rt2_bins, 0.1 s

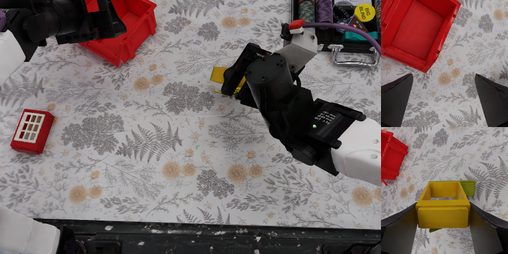R 339 -55 145, 87 17 -46, -7 -88 -47, 64. L 451 236 170, 70 -30 -65, -14 -95 29, 91. Camera 7 -2 705, 37 8 -92, 2 -100 -8

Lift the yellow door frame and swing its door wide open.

0 128 128 126 119 139 132 85 128 128 128 128 128 128 0
